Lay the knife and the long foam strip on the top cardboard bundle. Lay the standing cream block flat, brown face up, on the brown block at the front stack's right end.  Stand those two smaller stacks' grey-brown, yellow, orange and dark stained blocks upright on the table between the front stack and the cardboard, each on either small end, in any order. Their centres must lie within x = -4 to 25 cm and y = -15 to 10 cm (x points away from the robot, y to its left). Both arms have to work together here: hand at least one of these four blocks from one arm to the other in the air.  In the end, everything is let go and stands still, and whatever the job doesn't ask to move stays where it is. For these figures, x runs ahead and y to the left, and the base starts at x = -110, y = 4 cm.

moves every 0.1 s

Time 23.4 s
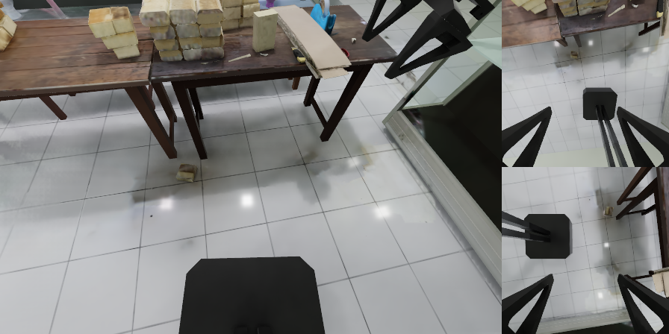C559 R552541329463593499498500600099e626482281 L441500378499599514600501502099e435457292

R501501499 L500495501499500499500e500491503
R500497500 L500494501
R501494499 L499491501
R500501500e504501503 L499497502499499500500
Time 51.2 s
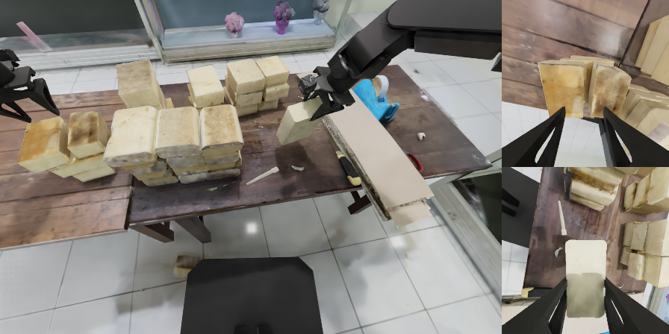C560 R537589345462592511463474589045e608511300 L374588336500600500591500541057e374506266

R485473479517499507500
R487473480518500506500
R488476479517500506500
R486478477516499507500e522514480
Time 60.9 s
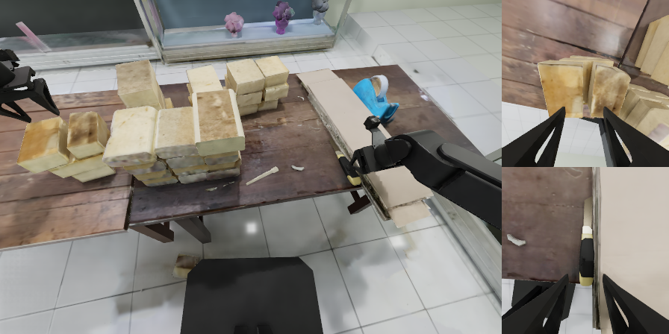C560 R582621325492594532597500524052e633558251 L374588336500600500591500541057e374506266

R501497503
R501497502
hold
hold
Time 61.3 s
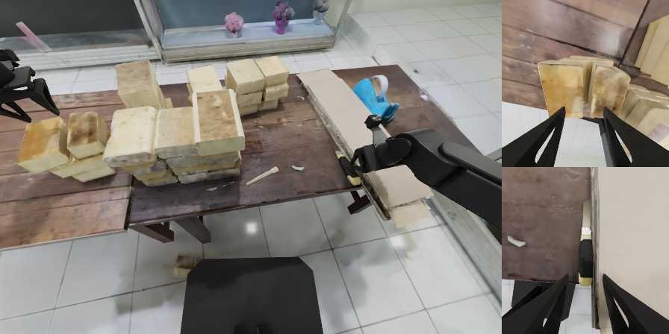C560 R582621325492594533597500524052e632558251 L374588336500600500591500541057e374506266

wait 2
R490502506
R483505510
R481506510500500502500
R480513503
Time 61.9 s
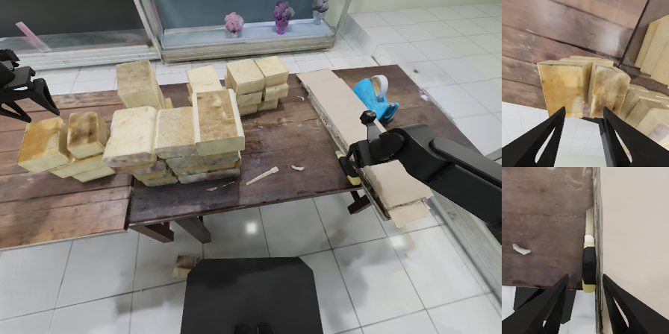C560 R579620329492594534597500522052e630560254 L374588336500600500591500541057e374506266

R487515502
R487515503
R488510502
R493509500
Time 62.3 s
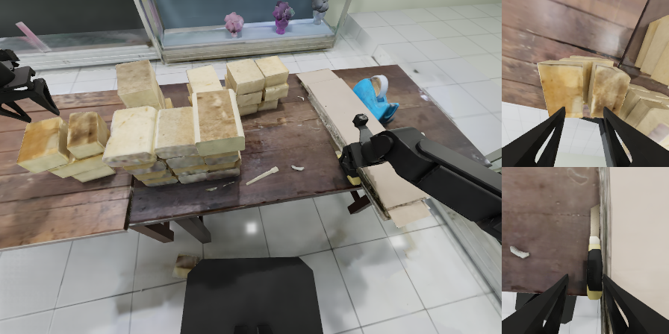C560 R577624330492594532598501522052e628563256 L374588336500600500591500541057e374506266

R495509500
R495512498
R493513497
R493514496
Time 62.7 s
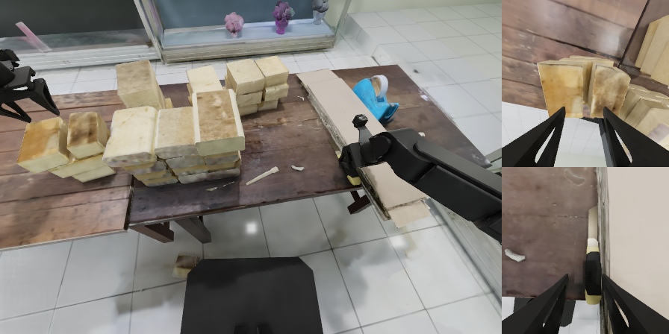C560 R577626331492594533598501521052e628563256 L374588336500600500591500541057e374506266

R493514496
R493511496
R493508495
R493507495
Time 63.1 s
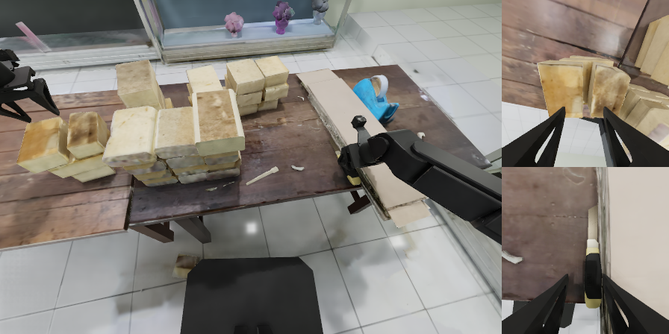C560 R577627331492594533598501521052e627564256 L374588336500600500591500541057e374506266

R493507495
R493507495
R493507495
R494506495
R497504495
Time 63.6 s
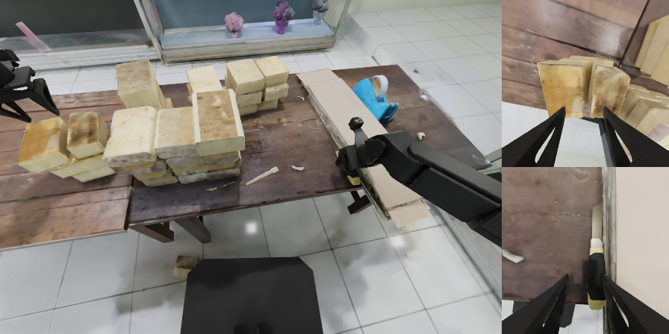C560 R576628331492594533598501522052e627565257 L374588336500600500591500541057e374506266

R499502497
hold
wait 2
R496500499501501500500
R494500499
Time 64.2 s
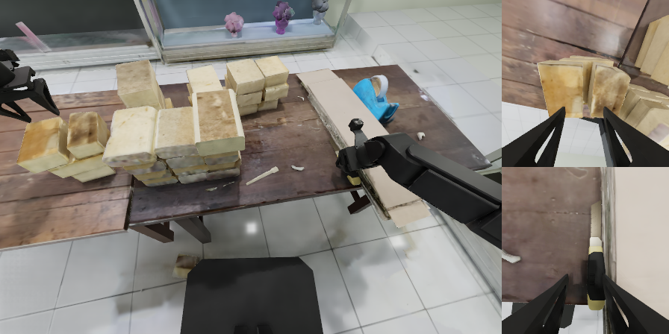C560 R576630330493594533598500521052e626565256 L374588336500600500591500541057e374506266

R492502498
R495502499
R498502500
R499503500
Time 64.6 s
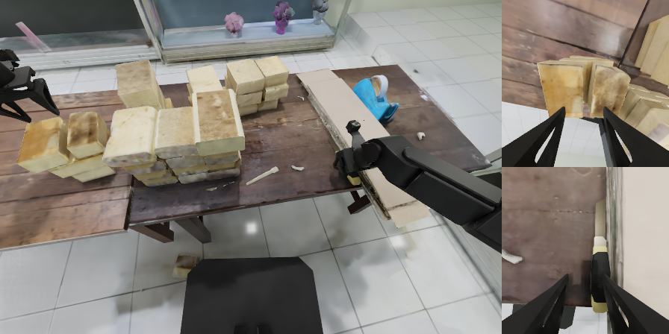C560 R575630330492594533598501521052e626566256 L374588336500600500591500541057e374506266

R498504500
R500506499
R501506499
R502506500
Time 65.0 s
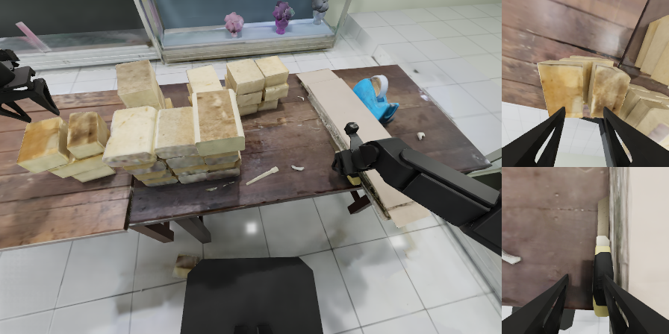C560 R574632330492594534598501522052e625567256 L374588336500600500591500541057e374506266

R501504501
R500500500
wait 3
R499501500
R500502500
R494502499
R488502498
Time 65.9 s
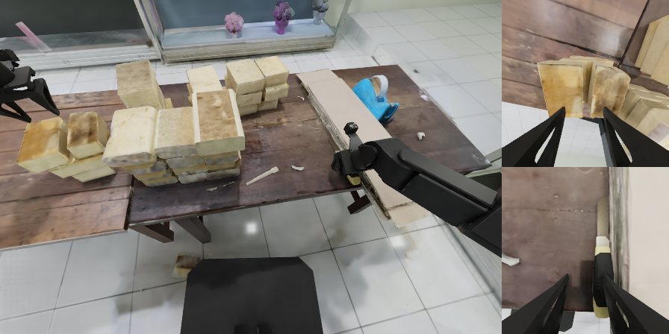C560 R574632330493594534598500520052e624568256 L374588336500600500591500541057e374506266

R482502496
R478501494
R475502492499497501500
R473502492499496502500
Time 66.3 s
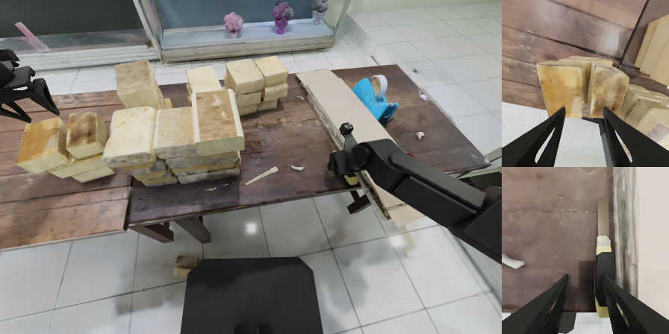C560 R570633330495593535598498519052e622570258 L374588336500600500591500541057e374506266

R473502492498497502500
R475502493498498501500
R479494494499497502506
R485486494499497502506
